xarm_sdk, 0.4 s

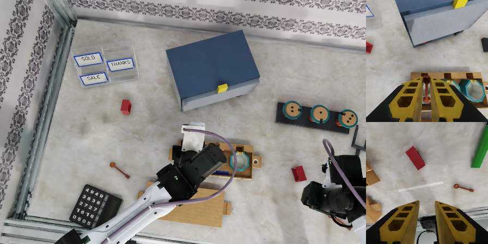R 220 -281 108, 0 0 -100, -23 -97 0, 26. L 336 71 120, 64 -3 -77, 3 -100 6, 9. Camera 188 83 946, 24 3 -97, 13 -99 0
right.set_servo_cartesian([220.2, -281.1, 108.4, 179.8, -0.1, -13.2])
right.set_gripper_position(239)
left.set_servo_cartesian([336.3, 71.1, 119.9, 175.5, -39.8, 4.6])
left.set_gripper_position(82)

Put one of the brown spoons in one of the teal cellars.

right.set_servo_cartesian([208.1, -309.5, 108.6, 178.0, -0.9, -33.7])
right.set_gripper_position(237)
left.set_servo_cartesian([336.6, 71.5, 119.9, 175.5, -39.8, 4.6])
left.set_gripper_position(0)
